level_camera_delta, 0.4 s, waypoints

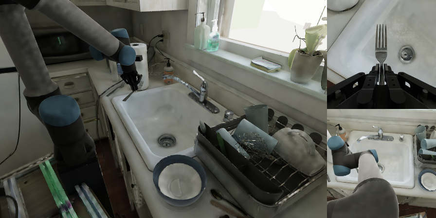R -164 440 903, 15 99 4, 90 -12 -41, 10. Camera 555, 0 54 84, 100 1 0

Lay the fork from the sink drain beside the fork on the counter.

R406513594501499502490
